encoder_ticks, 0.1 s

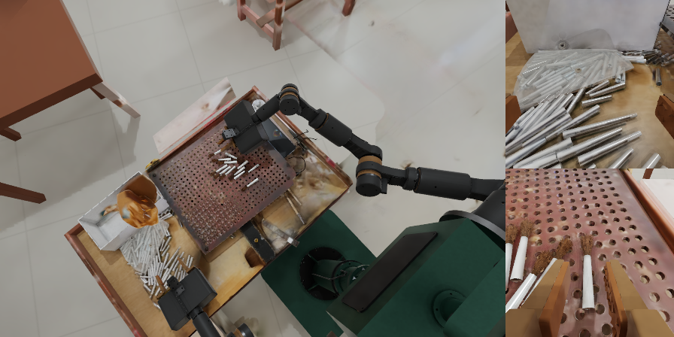R joints 165 -125 102 37 18 -77 132, 630 61 98, 21 77 -60, 96 -27 0, 18. L joints -67 -87 119 -152 33 64 -16, 436 428 76, 93 1 -36, 0 -100 -3, 72. Camera 316 202 1016, 20 -17 -96, -65 -76 0
3930,621,3210,2470,2252,1172,3555,18,1286,1053,3402,321,2424,2772,1863,72

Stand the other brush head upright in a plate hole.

3931,624,3221,2427,2261,1205,3535,17,1281,1053,3406,319,2426,2779,1864,72
